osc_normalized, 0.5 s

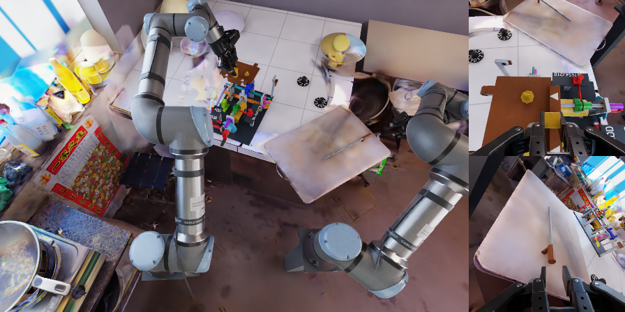R 492 -694 77, 0 89 -45, 62 35 70, 27. L 734 -5 249, -23 -44 -87, -89 46 0, 21. Camera -122 18 1068, 47 0 -89, -4 -100 -2

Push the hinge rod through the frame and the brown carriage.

[0.000, 0.000, 0.000, 0.000, 0.000, 0.000, 0.38, -0.002, 0.002, -0.001, 0.000, 0.000, 0.000, 1.00]
